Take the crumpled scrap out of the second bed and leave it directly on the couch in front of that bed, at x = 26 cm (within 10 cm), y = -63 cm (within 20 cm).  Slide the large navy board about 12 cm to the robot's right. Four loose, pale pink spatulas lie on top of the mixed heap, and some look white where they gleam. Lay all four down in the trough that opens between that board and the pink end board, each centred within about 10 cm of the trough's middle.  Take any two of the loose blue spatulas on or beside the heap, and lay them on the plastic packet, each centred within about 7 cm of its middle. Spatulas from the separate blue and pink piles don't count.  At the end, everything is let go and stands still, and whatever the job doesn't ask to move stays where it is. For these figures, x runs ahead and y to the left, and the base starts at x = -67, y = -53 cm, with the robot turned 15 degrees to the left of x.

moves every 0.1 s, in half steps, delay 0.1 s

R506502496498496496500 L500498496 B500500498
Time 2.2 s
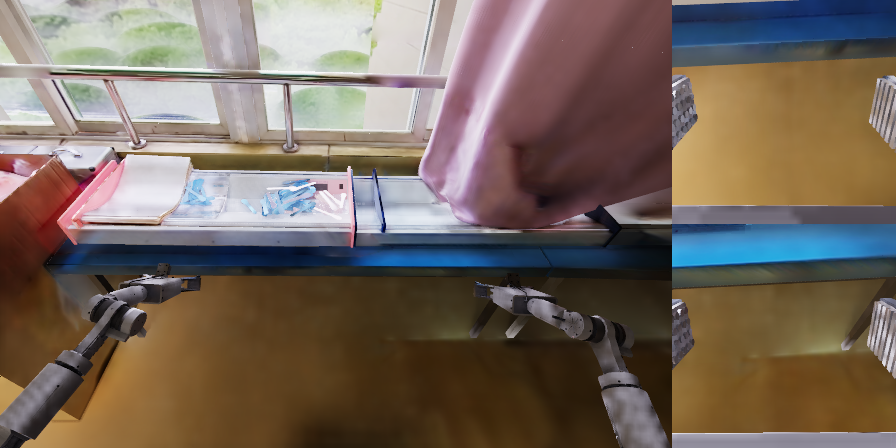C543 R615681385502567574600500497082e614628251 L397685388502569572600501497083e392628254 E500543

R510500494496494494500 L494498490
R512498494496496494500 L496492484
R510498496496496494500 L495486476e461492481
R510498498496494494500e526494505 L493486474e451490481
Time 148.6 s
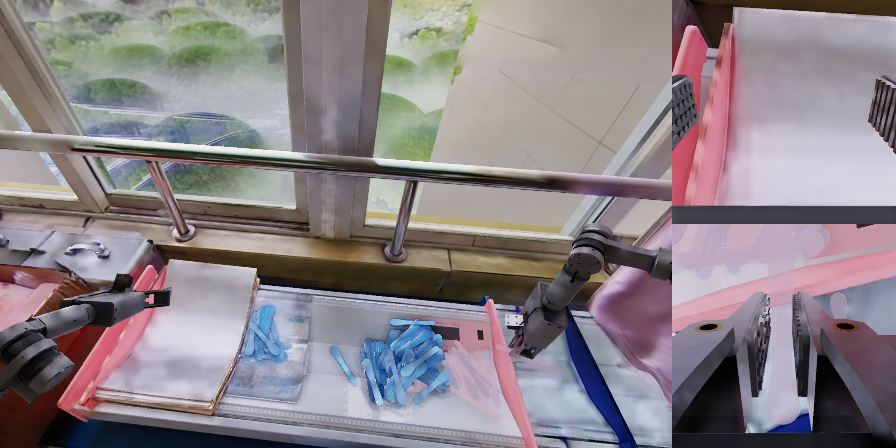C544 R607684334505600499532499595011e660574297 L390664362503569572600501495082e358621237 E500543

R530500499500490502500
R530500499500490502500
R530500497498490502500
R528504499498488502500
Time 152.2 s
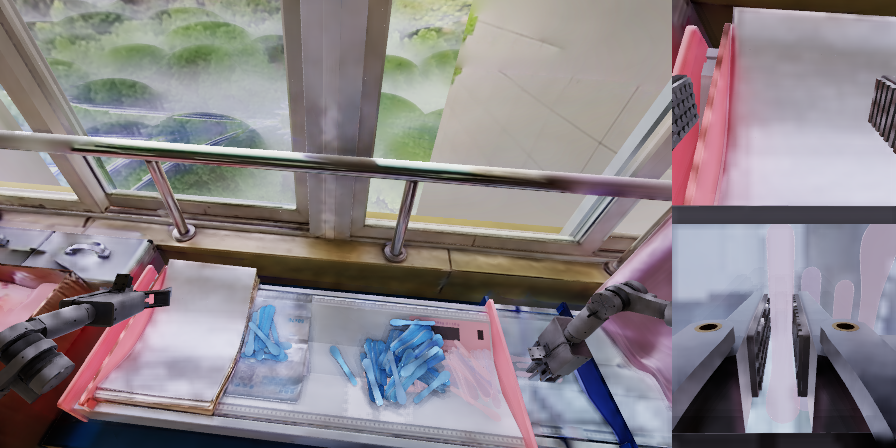C544 R631716333501600498510502600011e660587286 L390664362503569572600501495082e358621237 E500543

R502510500
R500510498
R500508500
R500508500
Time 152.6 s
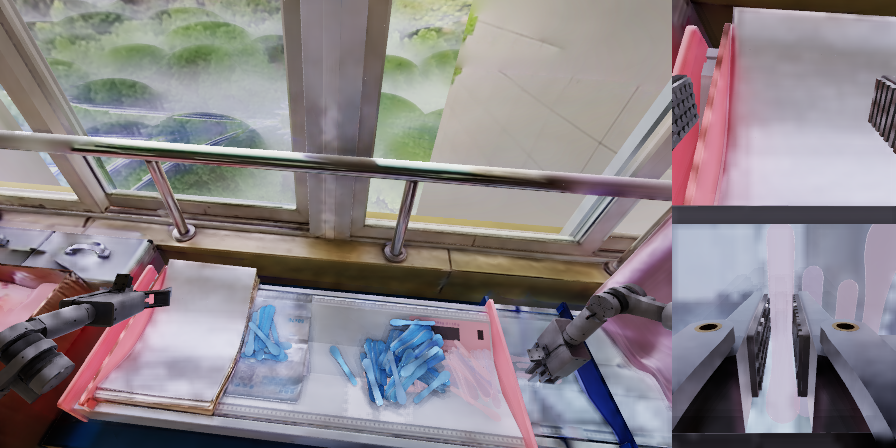C544 R631718333501600498510502600011e659588286 L390664362503569572600501495082e358621237 E500543

R502510500
R502510500
R500510498
R500510498
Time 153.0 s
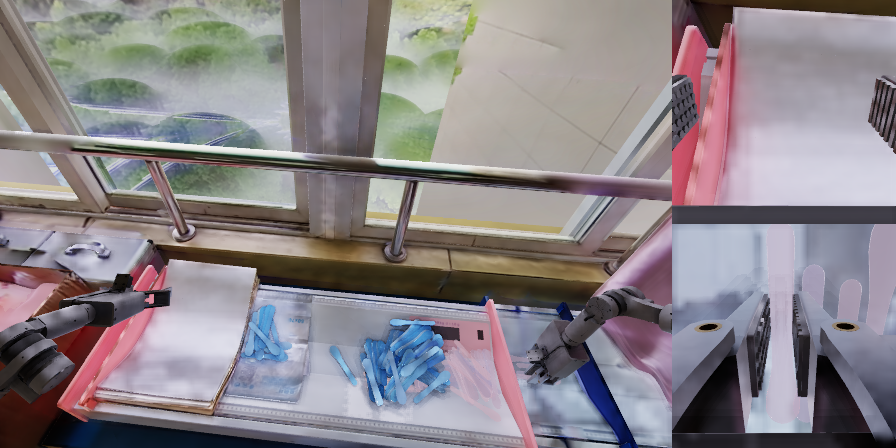C544 R631720333501600498510502600011e658590286 L390664362503569572600501495082e358621237 E500543

R502506500
hold
hold
hold
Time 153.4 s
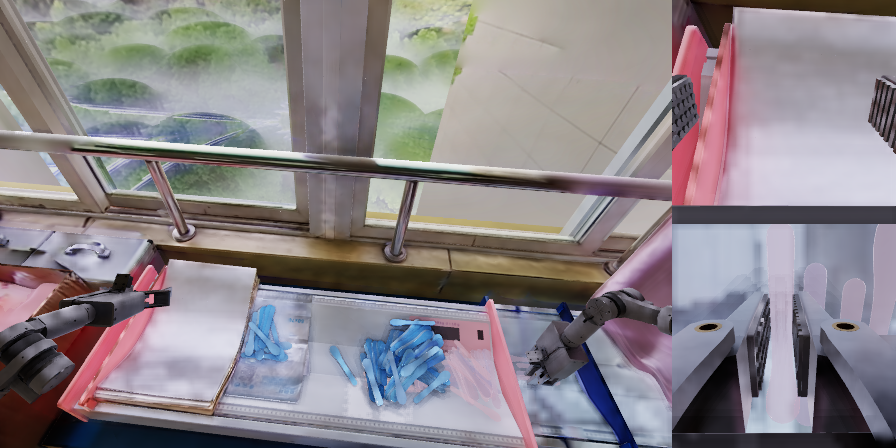C544 R632721333501600498510502600011e658590285 L390664362503569572600501495082e358621237 E500543

hold
R500500500500500500519
R498500500500500500519
R500500500500500500513
hold
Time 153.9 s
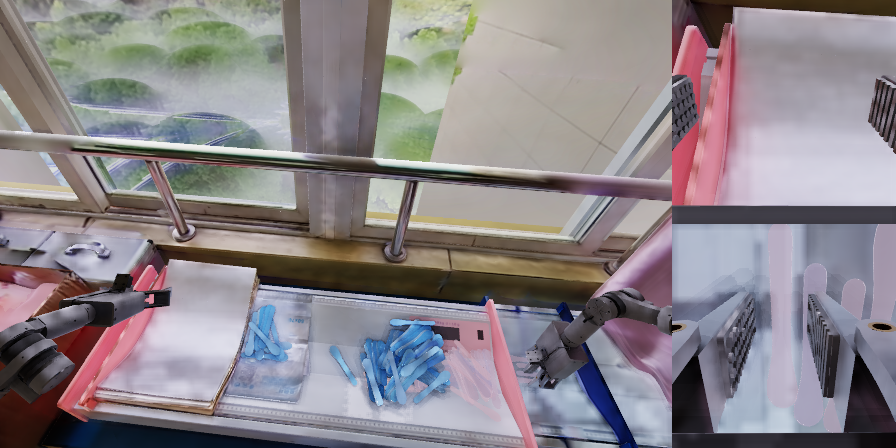C544 R632721333501600498510502600029e658590285 L390664362503569572600501495082e358621237 E500543

hold
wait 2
R484460501
R470418501
R468402505
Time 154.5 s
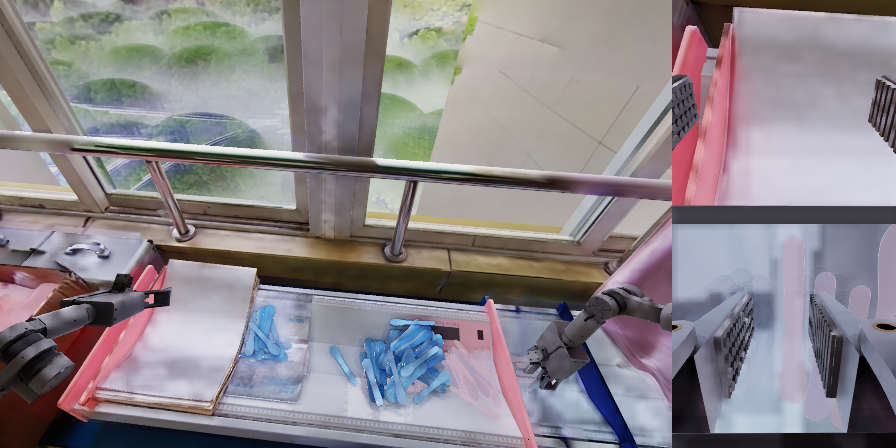C544 R628712332500600497510503599029e661586286 L390664362503569572600501495082e358621237 E500543

R466398508
R460400506
R454402506
R446428500502492500500
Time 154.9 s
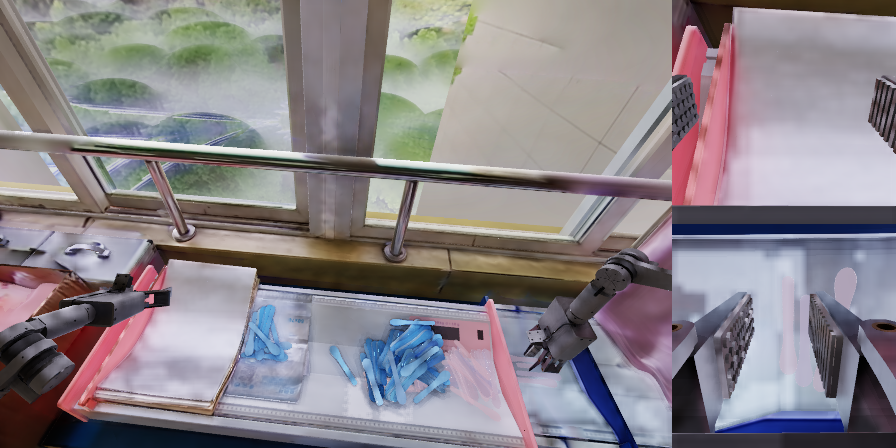C544 R620693333501600497510503599029e664576290 L390664362503569572600501495082e358621237 E500543

R438454495500484500500e489504517
R452478494500486500500e485516513
R464494498500490502500
R472496495500492500500
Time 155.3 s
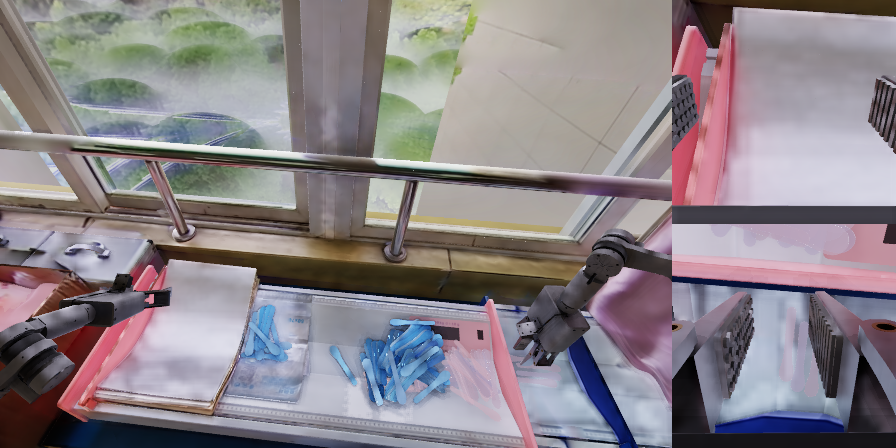C544 R609684331501600497501503600029e663574293 L390664362503569572600501495082e358621237 E500543

R472496495500492500500
R472498495500492500500
R472498495500492500500
R472500493500492500500
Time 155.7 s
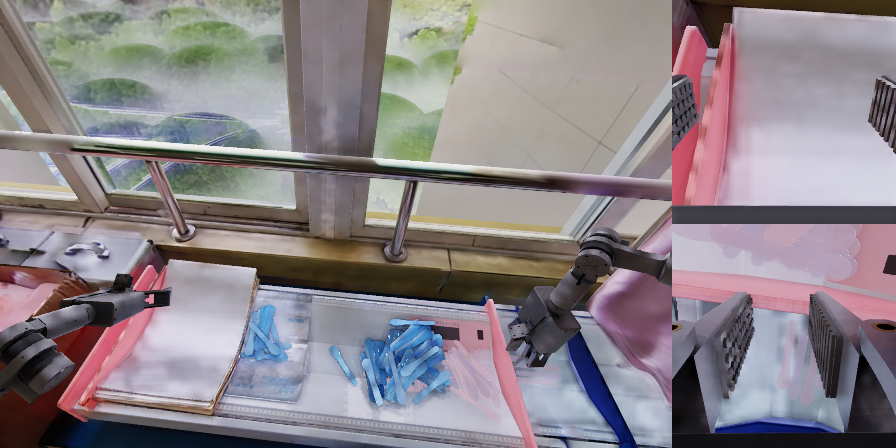C544 R604684330501600497495503600029e660576296 L390664362503569572600501495082e358621237 E500543

R474502495500492500500
R472500493498492500500
R472500493498492500500
R472502495500492500500
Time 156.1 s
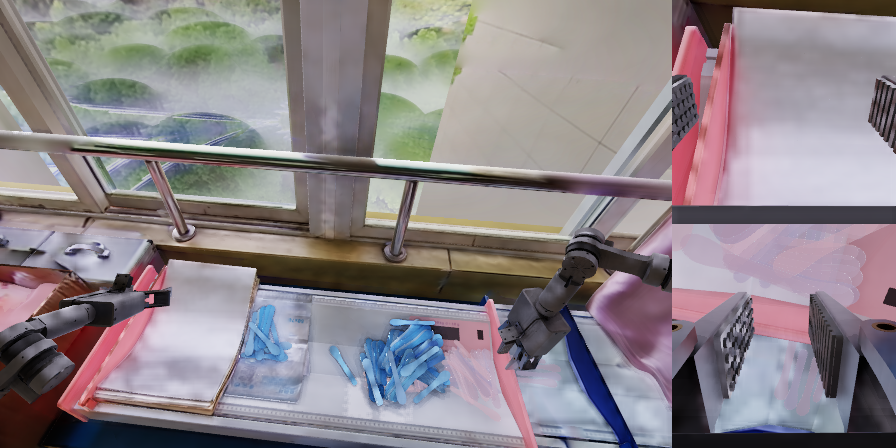C544 R599684329502600496490504599029e657579298 L390664362503569572600501495082e358621237 E500543

R474502495500492500500
R472500495500492500500
R472500495500494500500
R472500493500492500500
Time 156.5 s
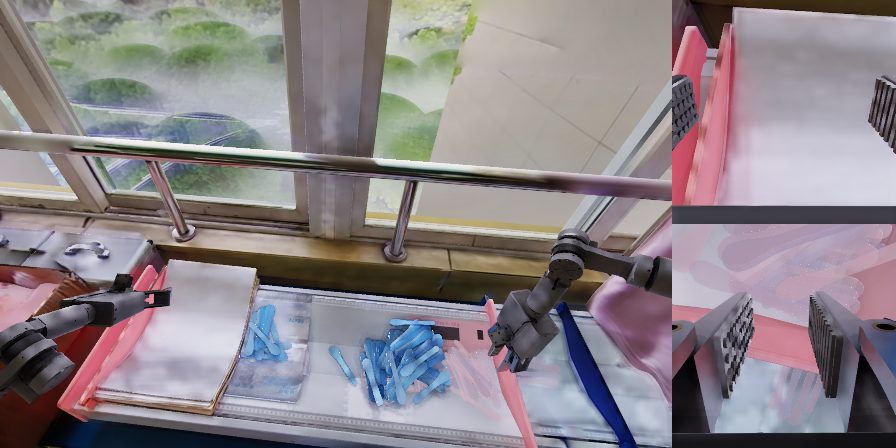C544 R592684328502600496483504598029e653581300 L390664362503569572600501495082e358621237 E500543

R472500493500492500500
R472500495500492500500
R472502495500492500500
R472502493500492500500
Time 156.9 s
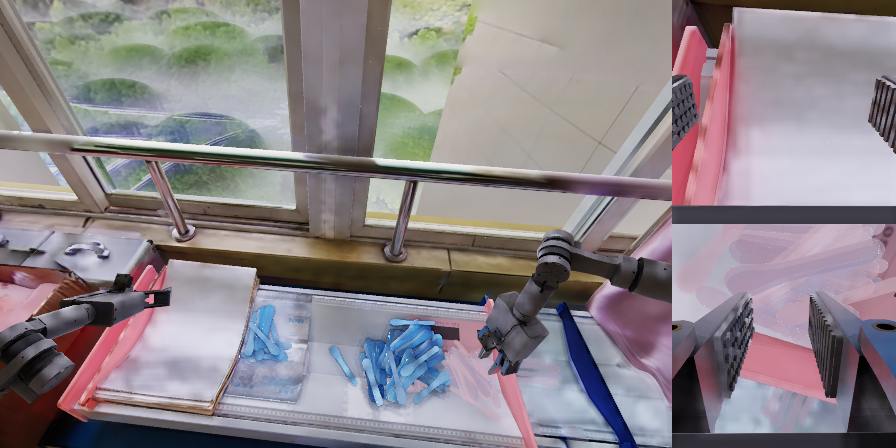C544 R587684327503600496478504597029e650584302 L390664362503569572600501495082e358621237 E500543

R472500493498492500500
R472500495498492500500
R472500495500492502500
R472500493500494500500
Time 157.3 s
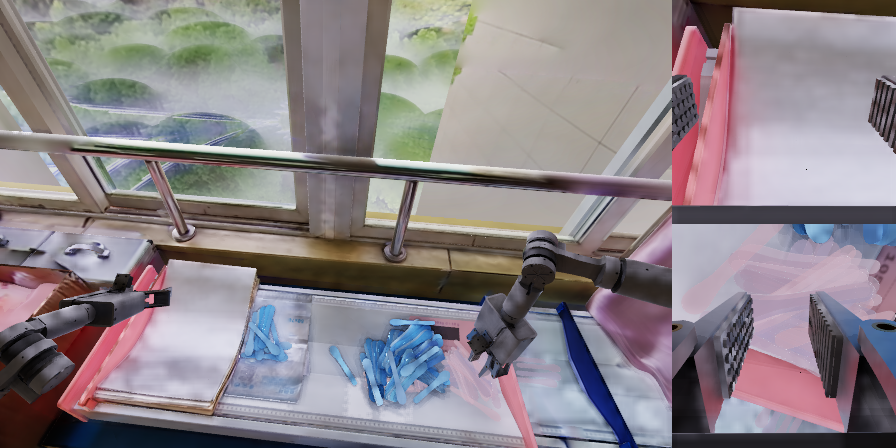C544 R580684325503600496472505596029e645586305 L390664362503569572600501495082e358621237 E500543

R472500493500492500500
R470500495500492502500
R474502493500492500500
R472502493500492500500
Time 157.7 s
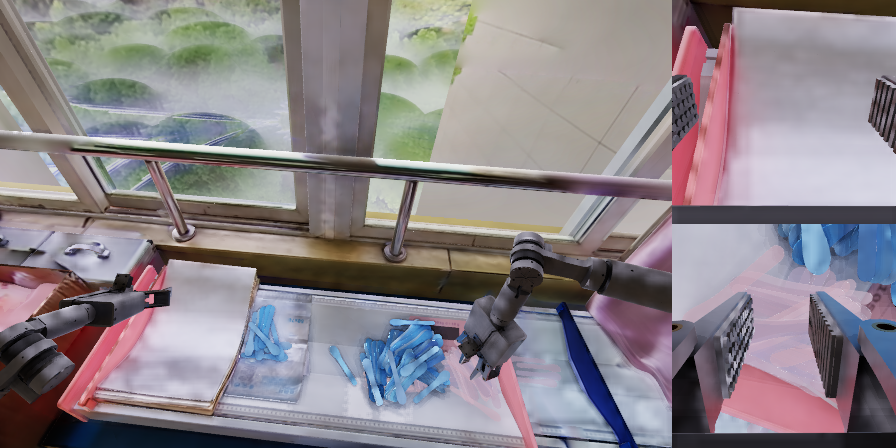C544 R575684324503600496467505594029e641588306 L390664362503569572600501495082e358621237 E500543

R472500493500492500500
R472500493500492500500
R472500495500492500500
R472502495498492500500
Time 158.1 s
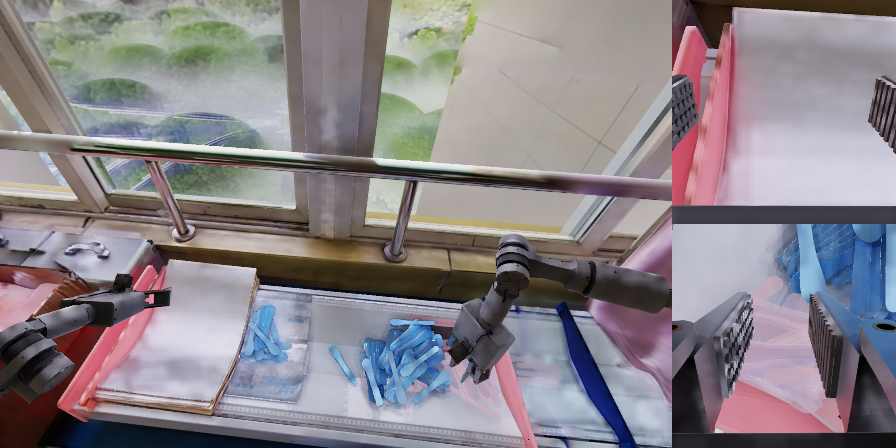C544 R569684322503600496461505592029e636590308 L390664362503569572600501495082e358621237 E500543

R472502495498492500500
R472500493500492500500
R474500493500492500500
R474500493500492500500
